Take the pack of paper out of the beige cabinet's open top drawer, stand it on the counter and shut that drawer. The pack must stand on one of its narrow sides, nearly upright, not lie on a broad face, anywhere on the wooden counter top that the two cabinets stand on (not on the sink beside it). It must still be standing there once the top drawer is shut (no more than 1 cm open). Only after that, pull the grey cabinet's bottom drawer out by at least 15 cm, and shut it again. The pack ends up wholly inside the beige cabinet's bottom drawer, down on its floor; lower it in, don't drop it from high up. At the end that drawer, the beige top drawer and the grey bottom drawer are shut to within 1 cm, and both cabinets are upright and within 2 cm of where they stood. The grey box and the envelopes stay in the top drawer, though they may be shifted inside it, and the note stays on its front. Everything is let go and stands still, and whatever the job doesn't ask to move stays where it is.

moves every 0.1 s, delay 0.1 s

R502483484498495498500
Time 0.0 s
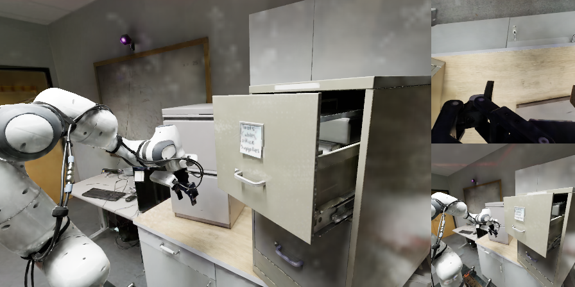C513 R464616459516598510426505568087e395515354

R505467468496490496500
R507451452494486494500
R508440442494484493500
R507435438494483493500
R506436437494483493500
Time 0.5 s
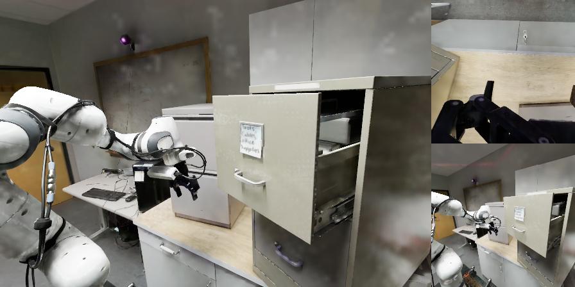C513 R466604449520598507419512557087e390517345

R506438437494483493500
R506439439493483493500
R506440440493483494500
R507440441493482494500
R508440442493482494500
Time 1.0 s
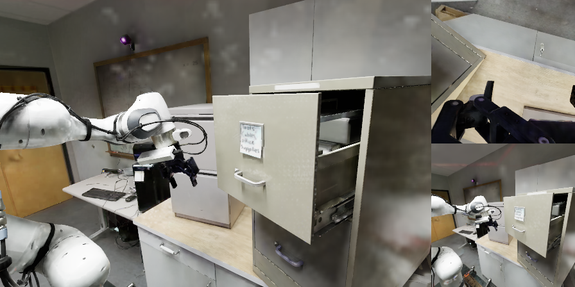C513 R469583428527596505411523538087e380526328

R510441443493482494500
R512441446493482494500
R514441448493483494500
R518441451492483495500
R521441453492482495500
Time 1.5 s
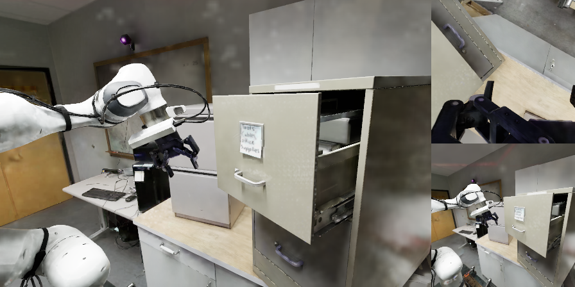C513 R473562408535593504408534517087e375533319

R525441456492482495500
R528441458492482495500
R532440460492482495500
R535440462492482496500
R538439464491483496500
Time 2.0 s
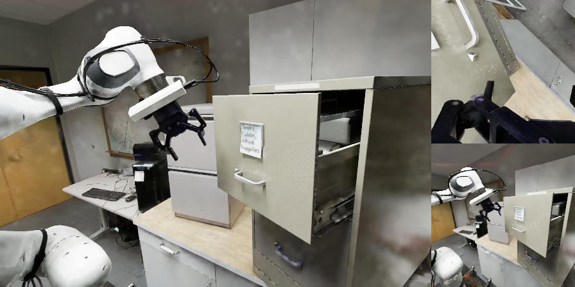C513 R483541392543590505410543494087e378534315

R542439466491483496500
R544439468491483496500
R545439469491483496500
R545438469491483496500
R545438468491484496500
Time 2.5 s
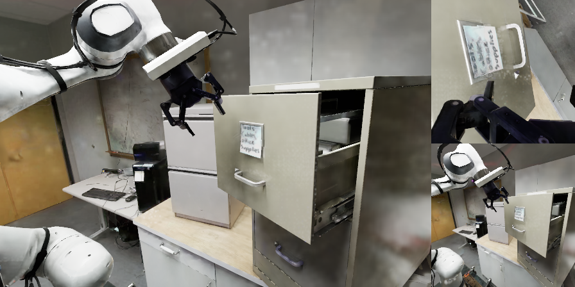C513 R496522380549587508417549474087e385531316

R546446478490486499500
R548454487490488502500
R542468500490493505500
R535478508491496506500
R525485511493498506500
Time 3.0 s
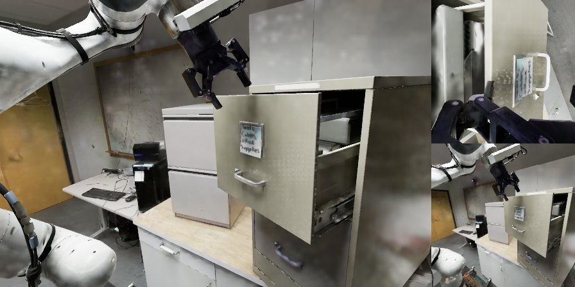C513 R513506372550586508425548455087e398524324

R518488510495499506500
R513490507497499505500
R510491504498499505500
R508491504498499505500
R507492504498499504500
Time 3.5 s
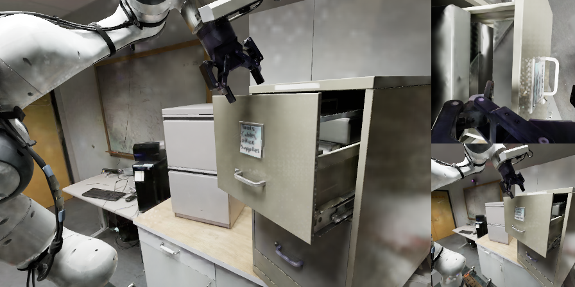C513 R520504376546589503422541452087e406519335

R507492504498499504500
R505493503499499503500
R503493502499499503500
R501494500
R499494500
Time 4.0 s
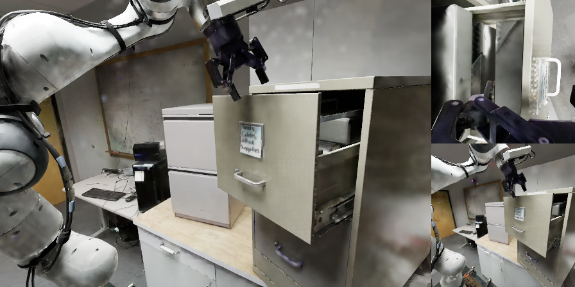C513 R522504377543590501421538452087e409517340

R499494499
R499495499
R499496499
R500497500
hold
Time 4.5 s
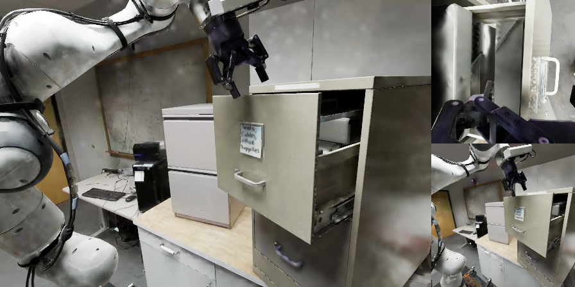C513 R522503377542591502421537451087e410517341

hold
hold
hold
hold
hold
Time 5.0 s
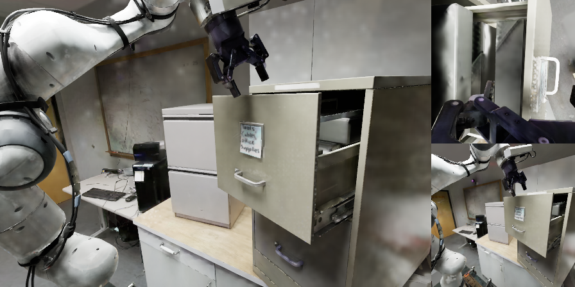C513 R522502377542591501421537451087e411517342

hold
R497513498500499501500
R494525497499499503500
R491535495498499504500
R489540493497500505500
R486533492497500504500
R483524491497501502500
R482514491
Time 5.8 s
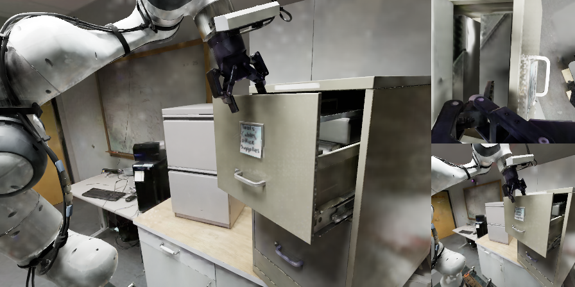C513 R520512376535594500420530448087e409518338

R482508491
R483505491
R483505491499502498500
R479505488499503499500
R473505484
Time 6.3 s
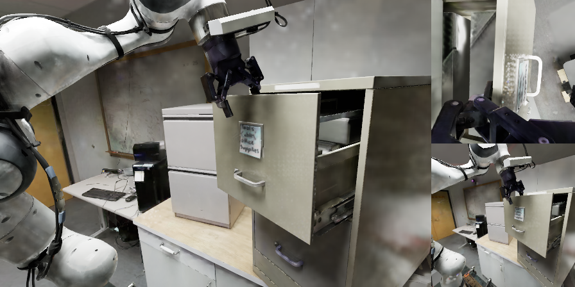C513 R517514374534594499420529447087e407519335

R462505478
R453505471
R444505466
R437505462
R443505465
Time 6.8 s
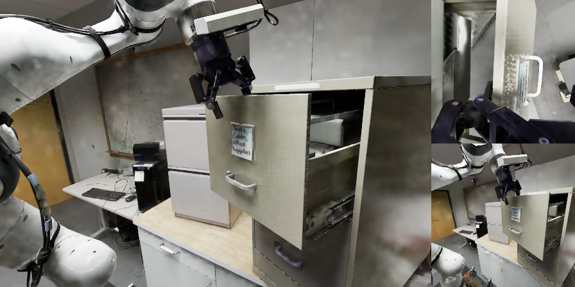C513 R510514370535594499420529448087e401521330

R442505465
R442505465499503499500
R450505470498503498500
R449505469498503498500
R447505468498503498500
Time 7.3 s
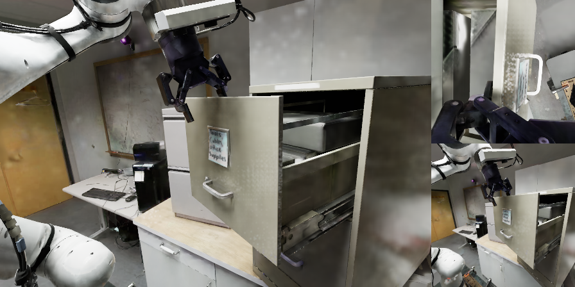C513 R496514360534594501420529447087e393526321

R453504472498503498500
R455504473498504499500
R458504475497504499500
R474502485497504498500
R489500494497504498500
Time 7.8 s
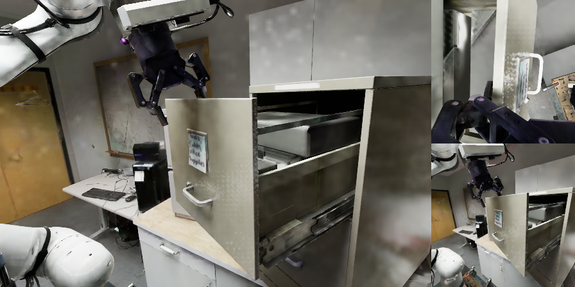C513 R485514354533594502420529447087e388530317

R499485501497504498500
R505470505497504497500
R512453507497503497500
R517441510497503498500
R529452513497502501495
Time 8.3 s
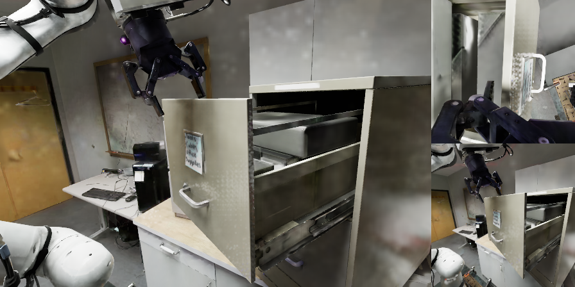C513 R485507354535594502420531448087e390528320

R540466516496502504495
R546480518496502506500
R548491517496501508500
R547497516497501509500
R539499512498501508500
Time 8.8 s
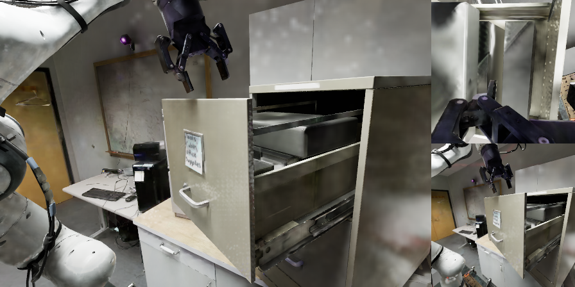C513 R500500359529596500419524447082e404519336

R530509505498501510500
R522516500498501511500
R516520497499501511500
R512521495499501510500
R509519494499501509500
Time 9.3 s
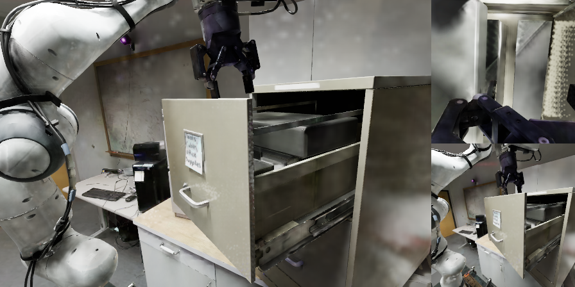C513 R510507362514599500416512446082e416516350

R507516494499501507500
R505514494499501506500
R504512494499501505500
R503511494500501505500
R504510494500501504500
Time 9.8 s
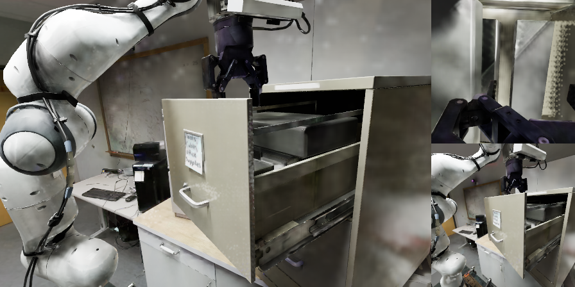C513 R512513361505600500416504446082e420516355

R504510494500501504500
R503510494499502504500
R503509494499502503500
R502506494
R501504494
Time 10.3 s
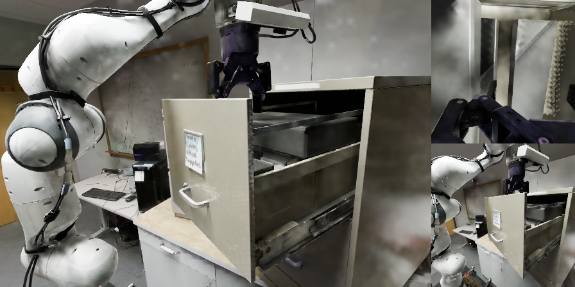C513 R513515361501600500416501446082e422516357

R501503493
R500503493
R500503493
R500503494
R501503495
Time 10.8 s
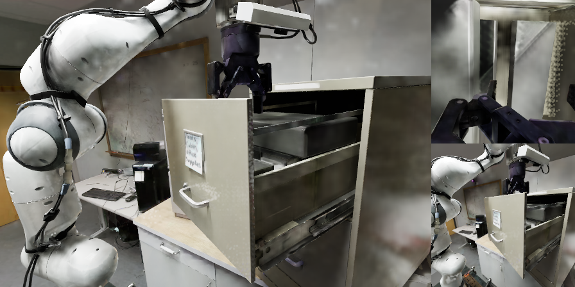C513 R513516360500600500416500446082e423516358

R501503497
R501503499
R501503500
R501502501
hold
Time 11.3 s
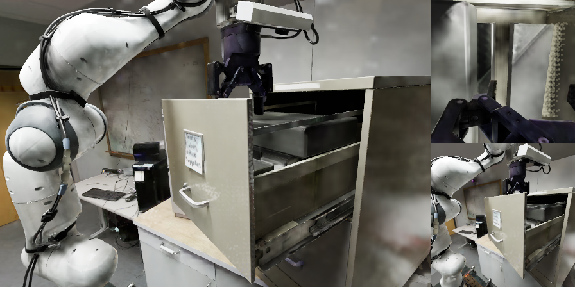C513 R513516359500600500415500447082e422516357

hold
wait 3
R492511506501500503500
R484521513502499506500
R482523513502500507500
R477527515504500508500
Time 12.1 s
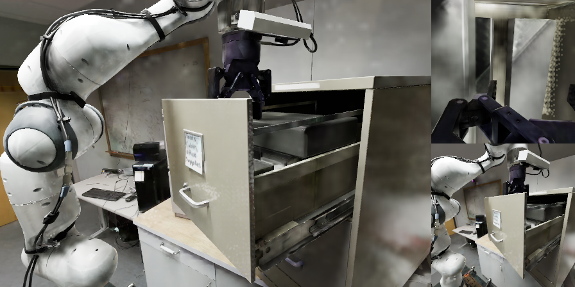C513 R512518361497600500416498446082e422516357

R475530516505501508500
R475533516505501509500
R476534515504502508500
R483534511503502505500
R489532509
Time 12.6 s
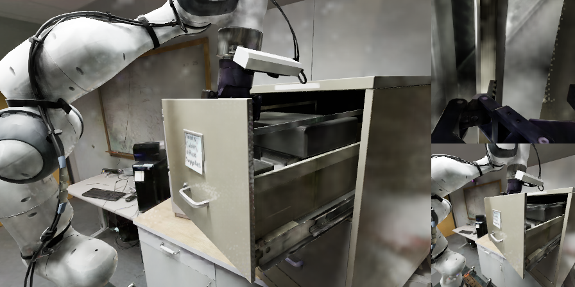C513 R505530367484599504417489446082e417516348

R493523505
R496520503
R496518502
R497517502
R497513501
